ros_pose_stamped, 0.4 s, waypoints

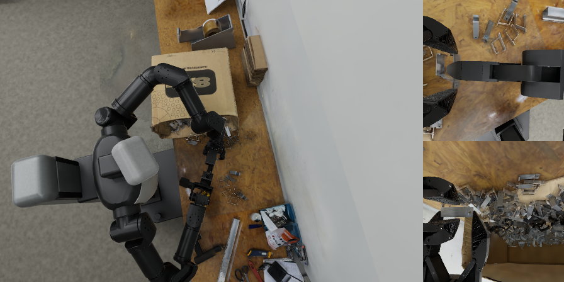R 393 2 168, 47 77 -43, 22 37 90, 25. L 394 9 170, -14 -23 -96, -87 50 0, 63. Camera 335 -191 1377, 6 24 -97, 97 -26 0
right_pose: {position: {x: 0.3933, y: 0.0020, z: 0.1679}, orientation: {x: 0.229, y: 0.815, z: 0.513, w: 0.146}}
right_gripper: {position: 0.0247}
left_pose: {position: {x: 0.3944, y: 0.0086, z: 0.1698}, orientation: {x: 0.495, y: -0.858, z: 0.068, w: 0.120}}
left_gripper: {position: 0.0630}

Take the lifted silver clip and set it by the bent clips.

right_pose: {position: {x: 0.3937, y: 0.0020, z: 0.1680}, orientation: {x: 0.230, y: 0.814, z: 0.513, w: 0.147}}
right_gripper: {position: 0.0000}
left_pose: {position: {x: 0.3940, y: 0.0087, z: 0.1697}, orientation: {x: 0.495, y: -0.858, z: 0.067, w: 0.121}}
left_gripper: {position: 0.0272}
